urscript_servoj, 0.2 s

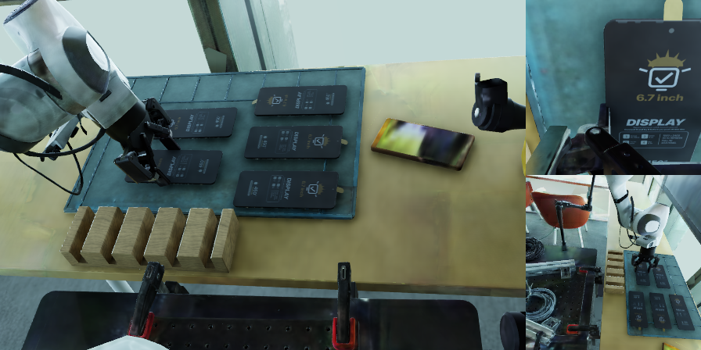R joints 41 49 -18 -102 -3 142 119, 578 207 14, 1 -28 -96, 100 2 0, 72. Camera -4 -198 714, 61 25 -75, 17 -97 -19
servoj([0.7135, 0.8631, -0.3095, -1.7752, -0.0450, 2.4848, 2.0843])
rq_move(46)

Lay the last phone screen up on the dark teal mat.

servoj([0.7228, 0.8771, -0.3236, -1.7616, -0.0612, 2.4647, 2.1059])
rq_move(164)
